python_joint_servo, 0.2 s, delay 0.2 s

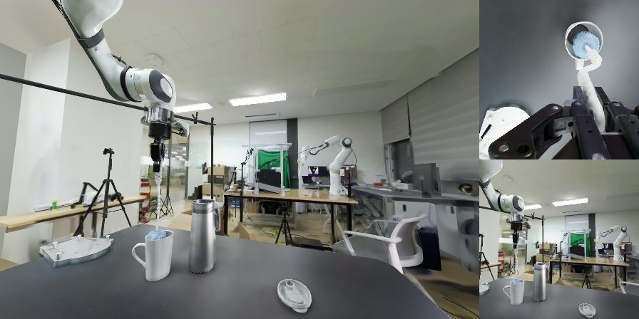R joints 6 14 17 -104 -2 117 -109, 567 232 351, -2 2 -100, -74 -67 1, 13. Camera 189 -275 343, 90 42 8, 42 -91 1
arm.servo_j([0.100, 0.239, 0.304, -1.824, -0.031, 2.036, -1.902])
arm.gripper.move(0.013)

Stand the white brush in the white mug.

arm.servo_j([0.221, 0.425, 0.289, -1.631, -0.215, 1.937, -1.722])
arm.gripper.move(0.000)
